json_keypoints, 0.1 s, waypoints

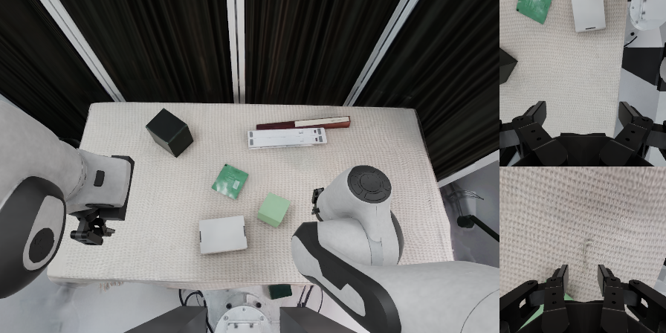R 358 -201 101, 1 0 -100, -97 -23 -1, 36. L 337 251 323, 2 3 -100, -100 1 -2, 85. Camera 216 -2 849, 37 -1 -93, 1 -100 2
{"right": {"points": [356.8, -200.8, 220.9, 385.2, -194.8, 101.1, 330.8, -207.6, 100.6]}, "left": {"points": [333.6, 247.4, 442.9, 284.1, 252.0, 321.7, 389.0, 250.7, 324.3]}}

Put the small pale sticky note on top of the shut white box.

{"right": {"points": [358.1, -197.0, 190.9, 385.0, -189.4, 70.8, 331.0, -205.1, 70.9]}}
